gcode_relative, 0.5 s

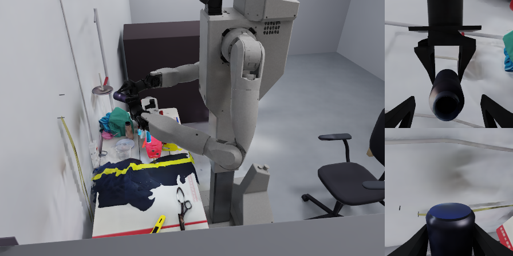R 558 -145 400, 87 47 -13, -14 -2 -99, 46. L 504 -62 400, 31 -95 -1, -12 -3 -99, 71. Base. Camera 425 1340 1170, -14 -81 -56, -98 17 0

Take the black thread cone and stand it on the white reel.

T1 G91 G1 X0.0 Y0.0 Z0.0 A0.0 B0.0 C0.0 S33.3
T2 G91 G1 X10.5 Y-12.9 Z-2.3 A0.0 B-0.3 C-0.7 S72.2
